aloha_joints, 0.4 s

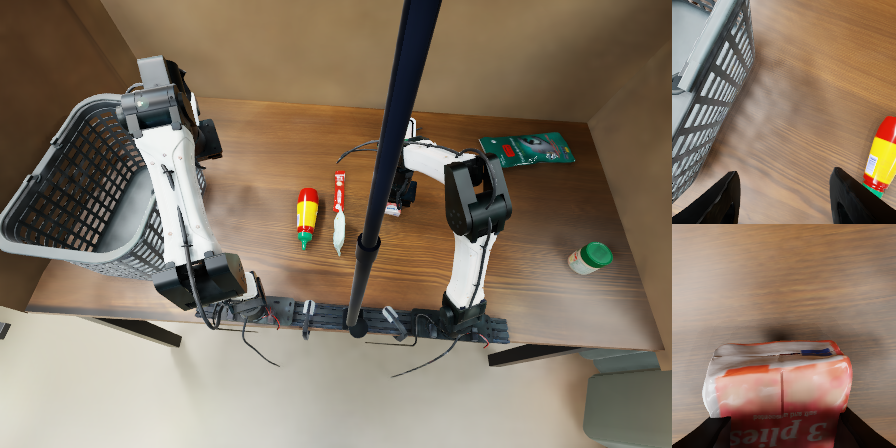R joints 24 116 80 -53 2 32, 340 -103 35, 2 -3 -100, -12 -99 3, 45. L joints 22 75 98 -86 -1 -2, 245 352 327, 42 18 -89, 40 -92 0, 46. Camera -188 46 881, 47 2 -88, 8 -100 2
[0.381, 1.308, 1.706, -1.500, -0.019, -0.039, 0.45, 0.426, 2.024, 1.391, -0.934, 0.039, 0.552, 0.44]

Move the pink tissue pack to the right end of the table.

[0.381, 1.308, 1.706, -1.500, -0.019, -0.039, 0.45, 0.275, 1.876, 1.241, -0.892, 0.038, 0.601, 0.00]
